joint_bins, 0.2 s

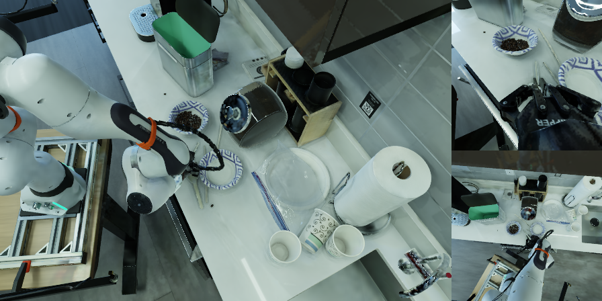R joints 5 8 -13 -149 86 133 29, 447 68 15, 30 68 -67, 92 -40 0, 12. Camera 544 -410 988, 3 46 -89, 100 -6 0

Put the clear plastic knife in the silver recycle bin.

128 119 127 125 120 129 137 0
